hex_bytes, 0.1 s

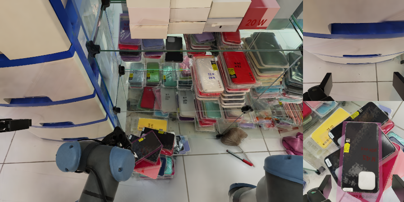R -91 720 177, 40 88 27, 58 -1 -81, 88. L -415 490 201, 0 88 47, 100 -2 4, 88. Camera 916, 0 87 50, 100 0 0

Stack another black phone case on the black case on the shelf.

7D780581C7EE7FA81D000800800800800800800000
